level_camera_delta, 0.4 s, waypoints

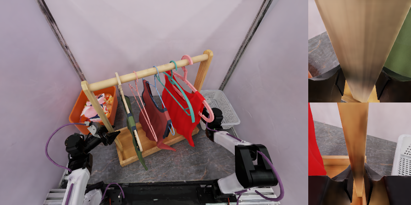R 238 654 529, -41 7 91, 91 0 42, 17. L -225 606 340, 68 2 73, 73 1 -68, 46. Camera 848, -1 75 66, 100 2 0

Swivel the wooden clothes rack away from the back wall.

R500501500500499500485 L500500500500500500490
